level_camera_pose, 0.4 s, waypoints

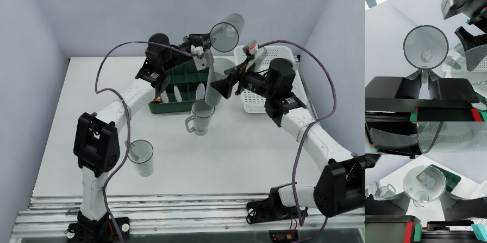R 128 630 572, -79 10 61, 62 15 77, 78. L 96 535 652, 90 -19 38, 36 81 -45, 13. Camera 928, 0 84 54, 100 -1 0
R532657393421510561562515577078 L524634413590481538536581455013

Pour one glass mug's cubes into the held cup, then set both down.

R531653392420507559560515579075 L524635413590482539536582454000
